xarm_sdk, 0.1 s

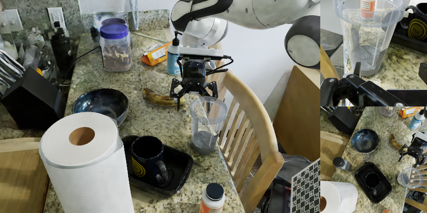R 488 -44 82, -30 83 -46, 93 36 5, 88. Camera 321 582 628, 31 -71 -63, -91 -41 0
arm.set_servo_cartesian([487.8, -43.9, 82.5, 174.3, -62.3, 116.1])
arm.set_gripper_position(850)

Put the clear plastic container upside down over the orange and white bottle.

arm.set_servo_cartesian([472.4, -48.7, 67.6, 177.3, -67.8, 112.9])
